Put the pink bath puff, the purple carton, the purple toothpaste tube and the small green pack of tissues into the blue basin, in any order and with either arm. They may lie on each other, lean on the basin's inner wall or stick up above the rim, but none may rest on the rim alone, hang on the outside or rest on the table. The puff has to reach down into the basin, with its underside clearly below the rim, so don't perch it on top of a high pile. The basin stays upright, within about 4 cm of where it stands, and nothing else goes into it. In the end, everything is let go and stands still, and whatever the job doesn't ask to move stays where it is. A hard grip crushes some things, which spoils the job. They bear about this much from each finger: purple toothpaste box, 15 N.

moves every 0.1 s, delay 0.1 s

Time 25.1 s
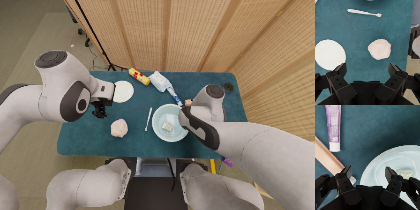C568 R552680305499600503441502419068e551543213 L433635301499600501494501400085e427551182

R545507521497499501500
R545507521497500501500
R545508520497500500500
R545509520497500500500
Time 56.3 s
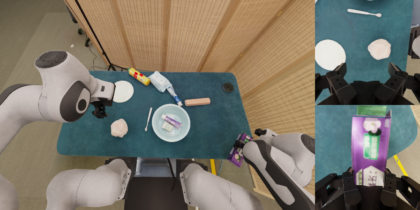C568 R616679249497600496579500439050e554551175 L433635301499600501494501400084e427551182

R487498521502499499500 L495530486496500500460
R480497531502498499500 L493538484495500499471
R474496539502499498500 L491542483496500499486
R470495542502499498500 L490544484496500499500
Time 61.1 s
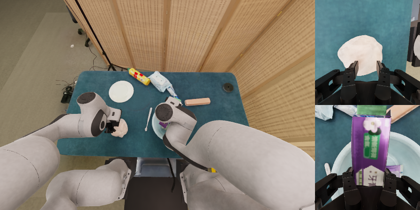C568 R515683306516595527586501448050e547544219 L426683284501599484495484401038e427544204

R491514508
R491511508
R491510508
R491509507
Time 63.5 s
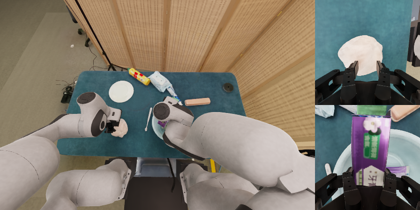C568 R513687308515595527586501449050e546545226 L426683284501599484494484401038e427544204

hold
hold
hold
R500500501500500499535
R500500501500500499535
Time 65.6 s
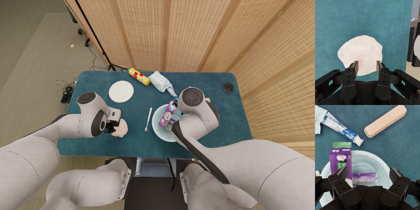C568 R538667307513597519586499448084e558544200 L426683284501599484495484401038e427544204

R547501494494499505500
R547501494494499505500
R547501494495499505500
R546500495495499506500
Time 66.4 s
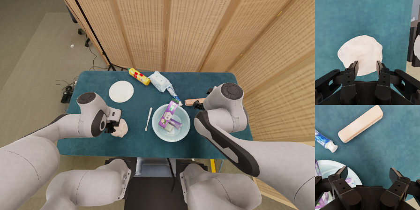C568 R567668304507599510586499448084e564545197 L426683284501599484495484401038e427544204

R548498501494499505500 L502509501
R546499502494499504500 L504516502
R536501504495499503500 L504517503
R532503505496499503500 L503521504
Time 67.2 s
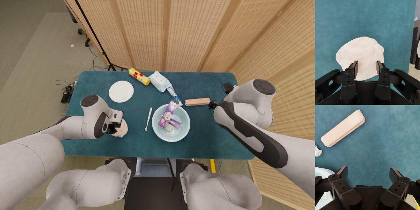C568 R587666302502600504586500449084e566545197 L427687284500599485494485401038e427544209

R519506506496500502500 L501518505
R517506505497499501500 L501518505
R516506505497499501500 L501518505
R516505505497499501500 L500519505
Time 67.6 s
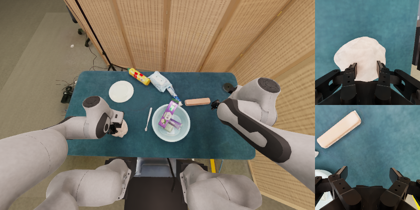C568 R591666302501600503586500449084e567545199 L427690284500599484494484401038e427543213

R516505504497499502500 L500519504
R515505505497499502500 L501517504
R513505505497499501500 L501514504
R510505505 L501511504
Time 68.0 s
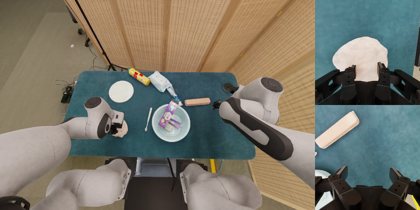C568 R593666302501600502586500449084e567545200 L427693284500599484494484401038e427543217

R508506505 L501509505
R508506505 L500508505
R507505505 L500507504
R507505504 L500506503
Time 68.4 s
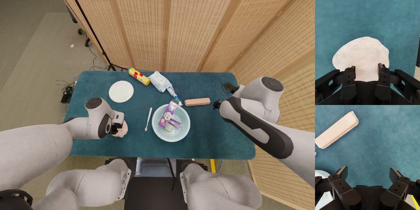C568 R594666302500600501586500449084e567545201 L427694284500599485494485401038e428543219

R506504503 L500503504
R504503502 L500501503
L500500502
hold
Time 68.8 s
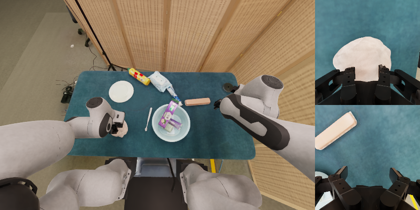C568 R596668303501600499586499450084e566544205 L427696285501599484495484401038e428543223

R498498499
R497498499
R497498499
R497498499
R497498499
R497498499
R497498499
R497498499
R497498499
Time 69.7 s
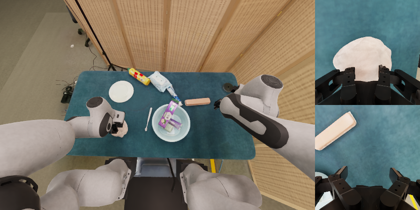C568 R596668303501600499586499450084e566544206 L427696285501599483495484401038e428543223

R497499498
R497500498
R497501497
R498501498
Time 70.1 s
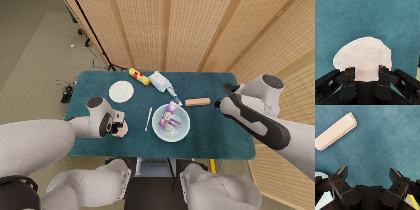C568 R596667303500600500586499450084e566544205 L427696285501599483495484402038e428543223

R499501498
hold
hold
hold
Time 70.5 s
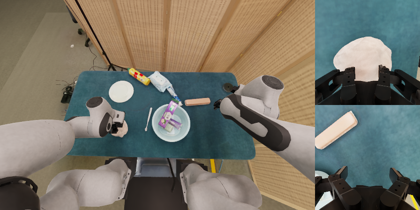C568 R595667303500600499586500450084e566544205 L427696285501599484495484401038e428543223

hold
L500500498
L500500498499500500462
L500499498499500500462
L500499499499500500464
L500500498499500500480
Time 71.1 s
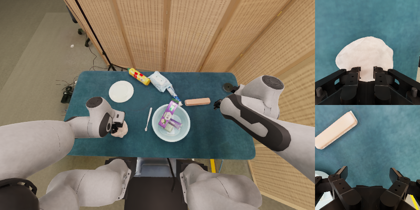C568 R595667303500600499586500450084e566544205 L427695285501599484495484401015e428543222

L500501498499500500490
L500501499499500500492
L500501499499500500493
L500501500499500500493
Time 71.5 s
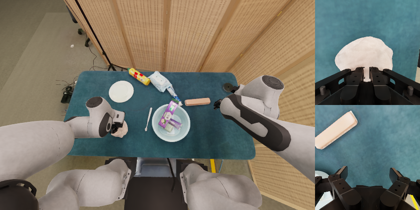C568 R595667303500600499586500450084e566544205 L427695285501599484495484402007e428543222

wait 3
L500489501
L500478501
L500464502
L499452504
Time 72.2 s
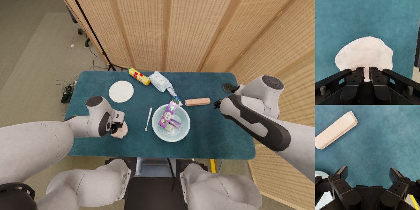C568 R595667303500600499586500450084e566544205 L427694283501598481494481402006e428543219

L501445506504500500494
L503443506504500500494
L511446505504501501494
L518450505504501501494
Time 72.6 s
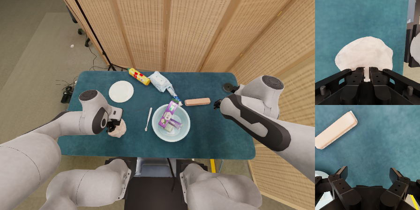C568 R595667303500600499586500450084e566544205 L428680284501598480494480402006e427544204

L529460506503502501494
L537467506503501501494
L542478507502501501494
L545486507502501502494
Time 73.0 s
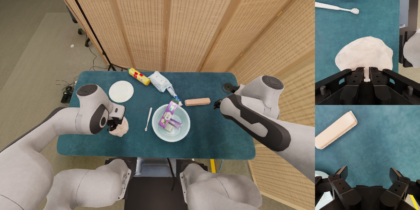C568 R595667303500600499586500450084e566544205 L436669284502598482489482402006e427547192

L546491507
L547494507501500502494
L547495508500500502494
L547496509500501502494
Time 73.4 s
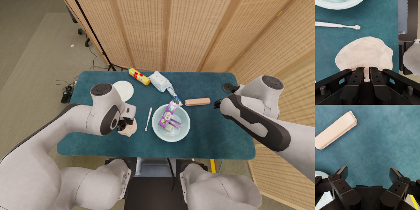C568 R595667303500600499586500450084e566544205 L450666284501599484486484402006e426548191

L548497510
L549498511499501502494
L550499512
L550500512499501501494
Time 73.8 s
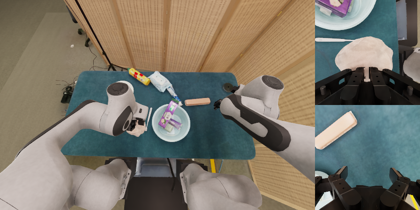C568 R595667303500600499586500450084e566544205 L464664284500599484482484403006e426546195

L551500513
L551501513500500501494
L552501514500500501494
L553501514501500501494
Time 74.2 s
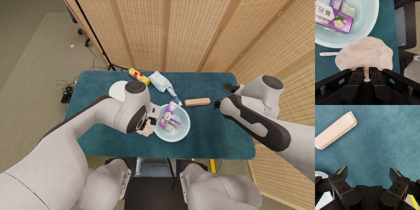C568 R595667303500600499586500450084e566544205 L478663284498598483478483404006e429545202

L553501514501500500494
L554501515501500500494
L554501515501500500494
L554502515501500500494
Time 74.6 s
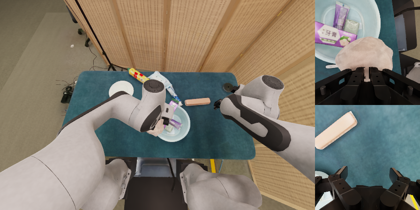C568 R595667303500600499586500450084e566544205 L492662284497598483474483405006e433544209

L554502515
L554503516501500500494
L553504517501500501494
L552505518502501501494
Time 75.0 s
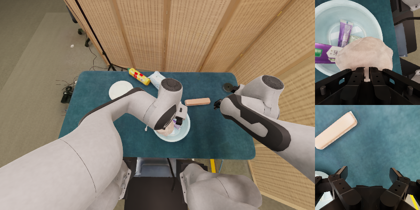C568 R595667303500600499586500450084e566544205 L507661284498598482471482406006e437544217

L548512519
L545519519503501502494
L537528519503500502494
L530536519503500502494
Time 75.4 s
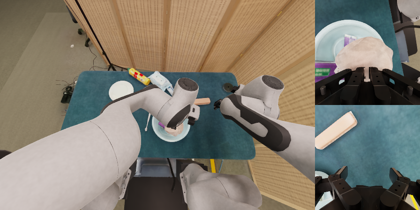C568 R595667303500600499586500450084e566544205 L521663284498598481468481407006e442545226

L521541519503499502494
L514542518503498502494
L509532517503498502494
L506528516504498502494
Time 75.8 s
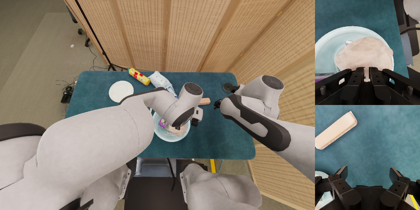C568 R595667303500600499586500450084e566544205 L526673284497598480467480408006e447547236

L505524516504498501494
L504522516505497501494
L503519516505497501494
L502518515505498501494
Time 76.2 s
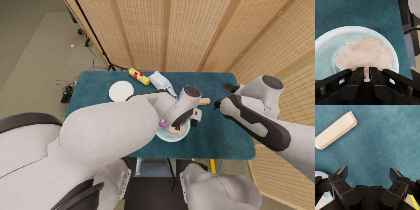C568 R595667303500600499586500450084e566544205 L527679285497598479467479408006e450549240

L502517515505498501494
L501516515505498501494
L501517514505498502494
L500517514505498502494
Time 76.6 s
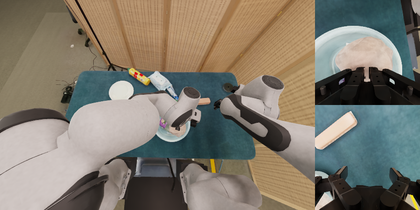C568 R595667303500600499586500450084e566544205 L527682285497598479467479408006e451550243

L500517514505498502494
L500514515505498501494
L500511515505498501494
L500509515505498501494
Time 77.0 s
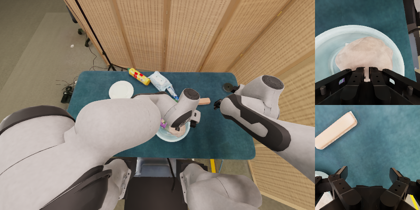C568 R595667303500600499586500450084e566544205 L527685285497598479467479408006e452551244

L500507515505498501494
L500507515505498501494
L500507515505498501494
L500506512504498501494
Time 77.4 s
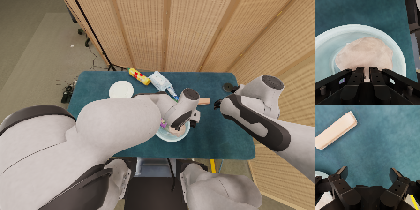C568 R595667303500600499586500450084e566544205 L527685286497598481468481407006e452551245

L500505508
L501503504
L502500502
L502498501
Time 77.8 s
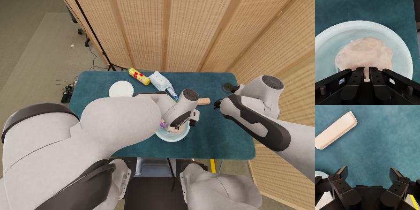C568 R595667303500600499586500450084e566544205 L527687288496599483469483406006e453552246

L501498501
hold
hold
L498499499
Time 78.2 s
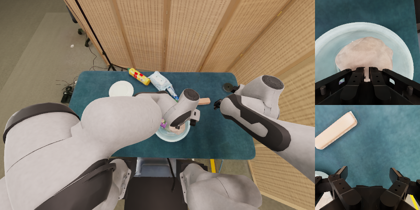C568 R595667303500600499586500450084e566544205 L528687288497599484469483406006e453552246

L498499499
L498499499
L498499499
L498499499
L498499499
L498499499
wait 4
L499499500500500500540
L499499500500500500540
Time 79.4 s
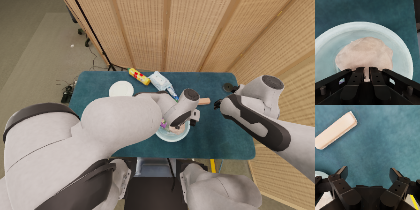C568 R595667303500600499586500450084e566544205 L528687288496599483469483406006e453552246

L500499500500500500540
L500498500500500500539
L500490500500500500527
L500482500500500500515
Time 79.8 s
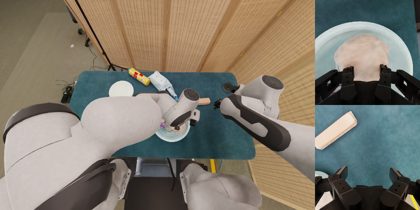C568 R595667303500600499586500450084e566544205 L527687288496598483469483406049e453552246

L500470500
L501462500
L502456499
L503455497
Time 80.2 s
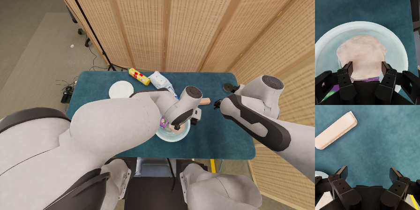C568 R595667303500600499586500450084e566544205 L527680289494599484469483406058e451550242

L503456495
L503457494498500497500
L504463494498501497500
L504469495497501497500
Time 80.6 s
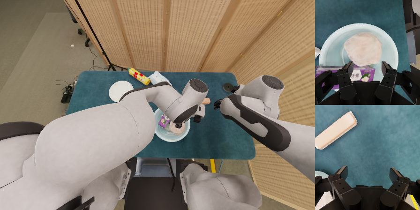C568 R595667303500600499586500450084e566544205 L526667290494599486471485406058e447547235

L504481495497502497500
L505491495497502497500
L505498495496502496500
L506501495496502496500
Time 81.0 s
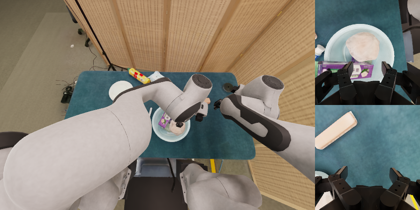C568 R595667303500600499586500450084e566544205 L526660290493599487471485405058e445546231

L505501495496501497500
L505501495497501497500
L505501496497501497500
L504501497
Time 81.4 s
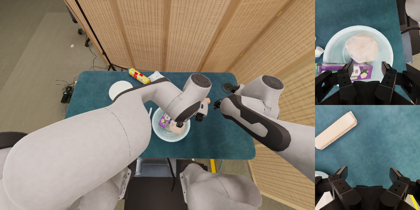C568 R595667303500600499586500450084e566544205 L527660289495599485470484406058e445546231

L502501499
hold
hold
hold
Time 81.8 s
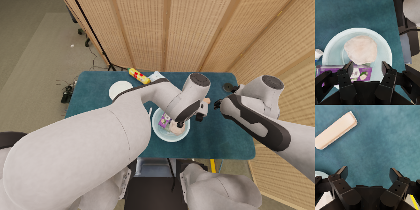C568 R595667303500600499586500450084e566544205 L527660288496599483469483406058e445546231

hold
hold
hold
hold
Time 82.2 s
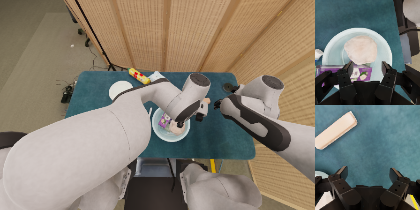C568 R595667303500600499586500450084e566544205 L527660288497599483469483406058e445546231

hold
hold
hold
hold
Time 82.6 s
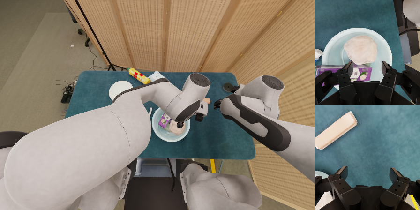C568 R595667303500600499586500450084e566544205 L527660288496598483469483406058e445546232

hold
hold
hold
hold
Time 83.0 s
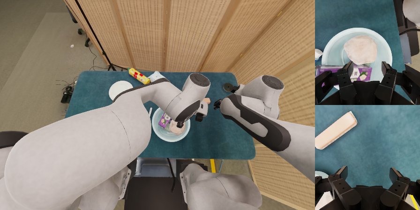C568 R595667303500600499586500450084e566544205 L527660288496598483469483406058e445546232

done
